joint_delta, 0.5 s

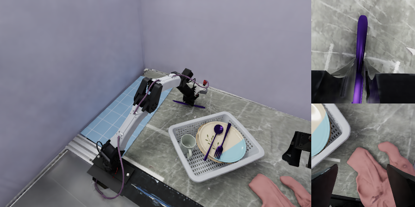R joints -9 64 70 -57 -12 -15, 267 -319 233, 65 11 -76, 18 -98 1, 86. L joints -12 150 131 -44 39 54, 553 101 19, 22 -68 -69, -96 -27 -5, 13. Camera -120 6 703, 60 33 -73, 48 -88 -1

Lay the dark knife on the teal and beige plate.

R500500500500500500501 L500464525423484501487
